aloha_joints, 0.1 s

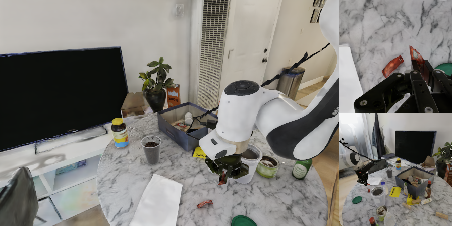R joints 22 14 3 -141 -24 156 -66, 430 199 127, 7 -13 -99, -92 -40 -2, 12. Camera 264 596 583, 65 -61 -46, -69 -72 -2
[0.390, 0.248, 0.054, -2.468, -0.426, 2.716, -1.153, 0.14]

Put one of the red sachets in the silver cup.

[0.295, 0.045, 0.057, -2.577, -0.296, 2.616, -1.289, 0.00]
